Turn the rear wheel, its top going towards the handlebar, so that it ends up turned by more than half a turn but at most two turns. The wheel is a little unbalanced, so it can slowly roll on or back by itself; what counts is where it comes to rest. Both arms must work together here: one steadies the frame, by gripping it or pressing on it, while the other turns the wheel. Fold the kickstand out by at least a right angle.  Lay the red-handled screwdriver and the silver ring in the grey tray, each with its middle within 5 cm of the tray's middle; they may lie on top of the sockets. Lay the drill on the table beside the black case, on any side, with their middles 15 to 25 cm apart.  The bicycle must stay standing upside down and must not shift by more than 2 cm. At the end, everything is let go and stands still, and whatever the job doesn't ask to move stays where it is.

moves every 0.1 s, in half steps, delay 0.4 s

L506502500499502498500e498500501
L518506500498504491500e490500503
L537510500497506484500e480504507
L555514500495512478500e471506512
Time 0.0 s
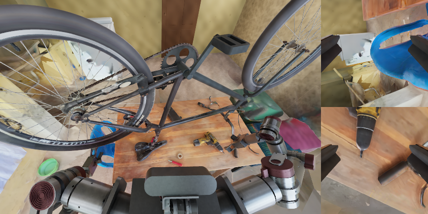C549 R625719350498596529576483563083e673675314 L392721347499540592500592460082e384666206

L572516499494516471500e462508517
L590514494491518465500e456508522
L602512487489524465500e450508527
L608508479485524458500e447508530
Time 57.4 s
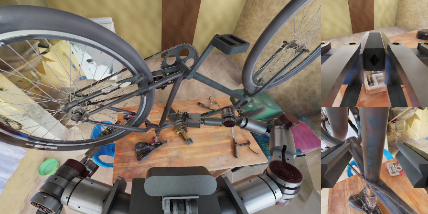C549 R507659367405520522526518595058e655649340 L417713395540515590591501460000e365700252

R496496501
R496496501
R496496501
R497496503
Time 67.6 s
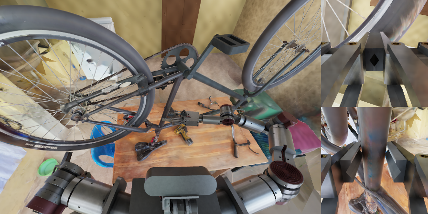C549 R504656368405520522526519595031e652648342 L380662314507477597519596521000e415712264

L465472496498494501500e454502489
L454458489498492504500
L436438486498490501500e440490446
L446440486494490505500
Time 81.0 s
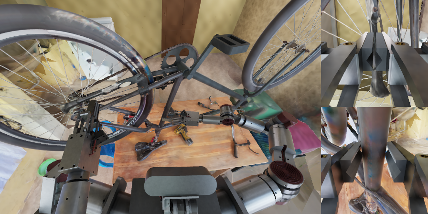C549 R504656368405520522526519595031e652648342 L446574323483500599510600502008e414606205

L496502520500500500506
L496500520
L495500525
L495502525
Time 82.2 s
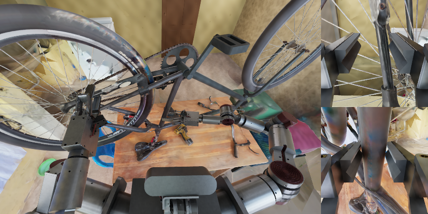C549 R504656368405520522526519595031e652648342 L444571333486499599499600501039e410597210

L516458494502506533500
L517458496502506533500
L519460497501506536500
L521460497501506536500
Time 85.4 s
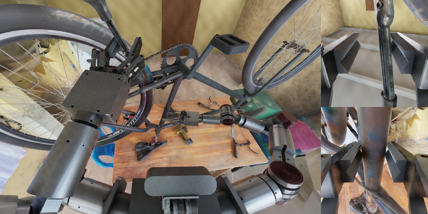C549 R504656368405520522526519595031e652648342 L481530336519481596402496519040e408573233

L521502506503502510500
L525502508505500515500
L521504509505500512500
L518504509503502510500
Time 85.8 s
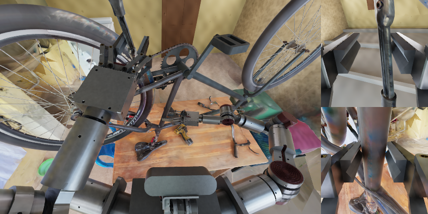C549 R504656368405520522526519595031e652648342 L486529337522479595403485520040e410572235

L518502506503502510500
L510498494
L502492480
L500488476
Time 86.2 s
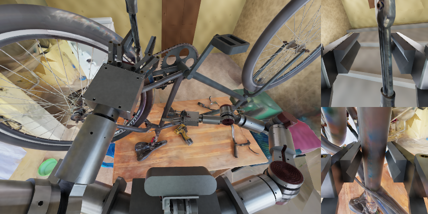C549 R504656368405520522526519595031e652648342 L490529339525478594405475519040e411571236

L500486476
L499486474
L501476457
L500464442
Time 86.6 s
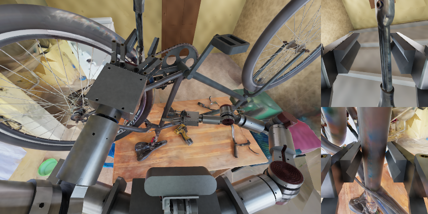C549 R504656368405520522526519595031e652648342 L491528336526479594406473519040e412571236

L498456436
L502452435
L503474463
L505498493
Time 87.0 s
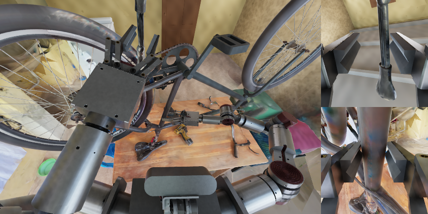C549 R504656368405520522526519595031e652648342 L491524329526479594406472520040e412572235

hold
hold
hold
hold
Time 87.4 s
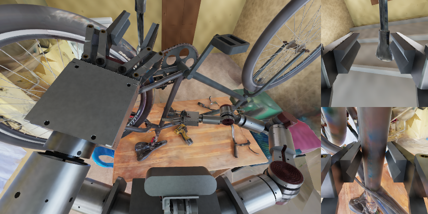C549 R504656368405520522526519595031e652648342 L491516319526478594406473520040e416573235

R500500500500500500531
R500500500500500500531
R500500500500500500522
R500500500500500500505
hold
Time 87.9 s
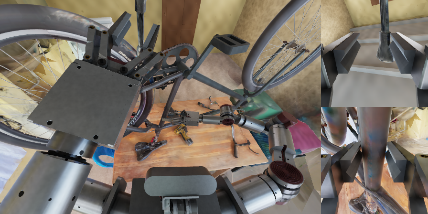C549 R504656368405520522526519595035e652648342 L492516319526478594406473520040e416573235

hold
hold
R527476498500500500515
R556452494500500500515
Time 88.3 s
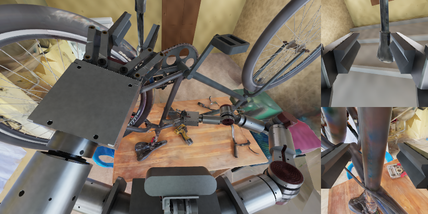C549 R504656368405520522526519595060e653647342 L492516319526478594406473520040e416572235

R567442498500502500516
R568442500499502498509
R568440500500500500505
R568440500
R540468500
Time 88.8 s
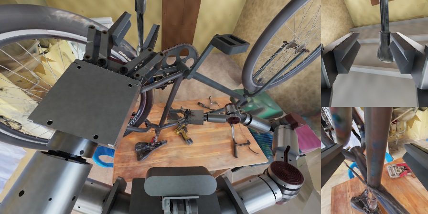C549 R511650367404520521525518595075e658644339 L492516319526478594406473520040e416572235

R513492502
hold
hold
hold
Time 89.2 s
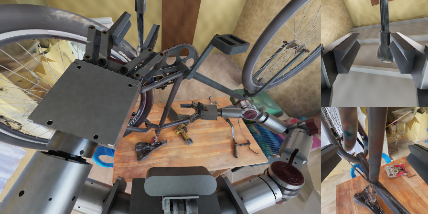C549 R524638366404520521525518595081e668639332 L492516319526478594406473520040e416572235

hold
hold
hold
hold
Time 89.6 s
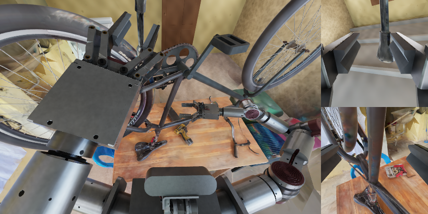C549 R525637366404520522525518595081e668639331 L492516319526478594406473520040e416572235

hold
hold
hold
hold
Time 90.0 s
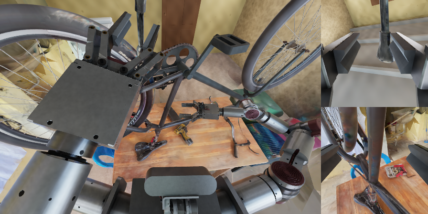C549 R525637366404520522525518595081e668639331 L492516319526478594406473520040e416572235

hold
hold
hold
hold
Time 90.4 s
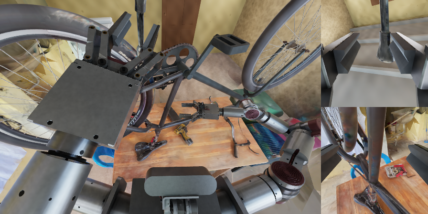C549 R525637366404520522525518595081e668639331 L492516319526478594406473520040e416572235

done
